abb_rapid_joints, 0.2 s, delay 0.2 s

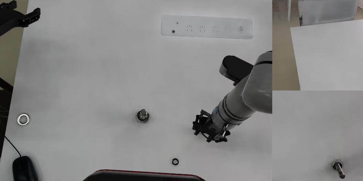R joints 46 83 -142 -98 -107 -76 271, 225 -164 82, -13 8 -99, -47 -88 -1, 29. L joints -21 -116 52 74 134 59 -129, 524 317 163, 78 -23 -58, -29 -96 0, 62. Camera 125 8 801, 28 1 -96, 4 -100 0
T_ROB_R: MoveAbsJ [46.3,83.3,-141.5,-97.5,-106.7,-76.0,270.6], vmax, fine, tool0;
T_ROB_R: g_MoveTo 28.7;
T_ROB_L: MoveAbsJ [-21.1,-115.9,52.5,73.8,133.8,59.3,-129.2], vmax, fine, tool0;
T_ROB_L: g_MoveTo 62.0;

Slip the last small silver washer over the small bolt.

T_ROB_R: MoveAbsJ [46.3,95.9,-147.5,-102.4,-114.2,-78.8,276.7], vmax, fine, tool0;
T_ROB_R: g_MoveTo 29.4;
